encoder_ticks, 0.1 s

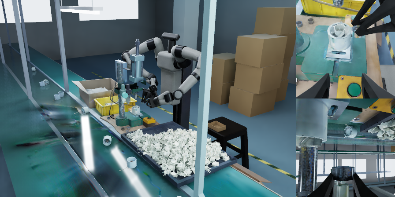R joints -65 29 -112 -130 -112 20 -80, 299 77 158, 81 23 -54, -28 96 0, 20. L joints -50 87 -75 -105 45 -30 -57, 324 189 180, 1 -89 -47, -100 -2 0, 34. Camera 1281 1545 823, -54 -77 -34, -82 57 0
1311,2381,769,566,777,2281,1134,20,1484,3034,1189,848,2559,1703,1397,34

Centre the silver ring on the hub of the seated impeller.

1292,2445,754,549,772,2290,1175,15,1484,3034,1189,848,2559,1703,1397,36
